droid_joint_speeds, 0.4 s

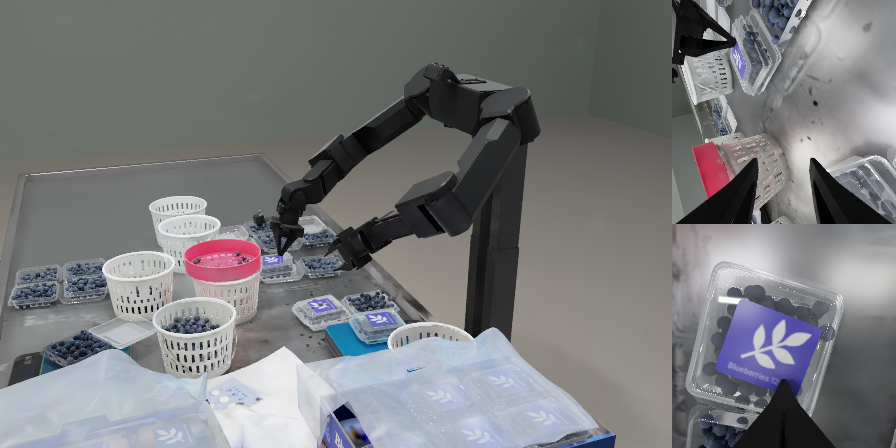R joints -42 35 67 -89 -59 -43 64, 469 -200 61, 26 3 -96, 10 -100 0, 0. L joints 66 -38 -111 105 -13 -8 -23, 400 39 117, 47 -62 -62, -39 48 -78, 39. Camera 997 1681 858, -33 -88 -34, -94 35 0

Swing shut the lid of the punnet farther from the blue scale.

[0.02, -0.01, 0.00, 0.02, 0.00, 0.01, -0.02, 1.00, 0.08, -0.32, -0.03, 0.12, -0.08, 0.01, 0.21, 0.60]
